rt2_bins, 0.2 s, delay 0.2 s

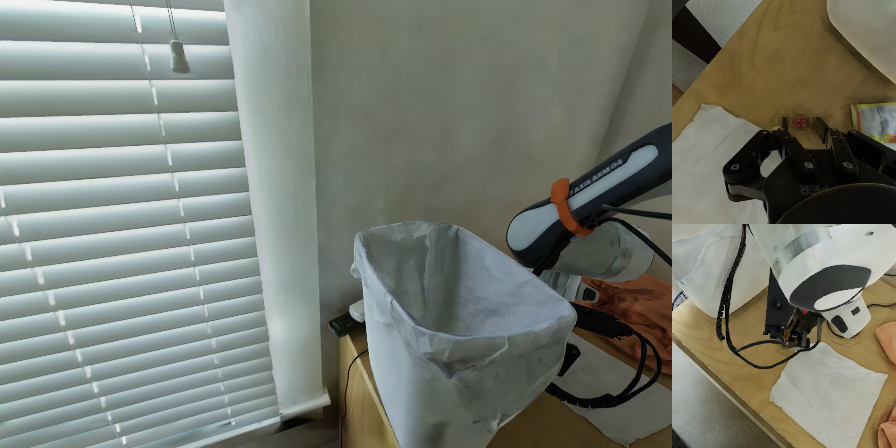R 529 -22 18, -24 29 -93, 79 61 -1, 46. Camera 256 429 506, 88 -27 -39, -29 -96 -1

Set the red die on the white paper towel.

0 128 128 128 128 128 127 240
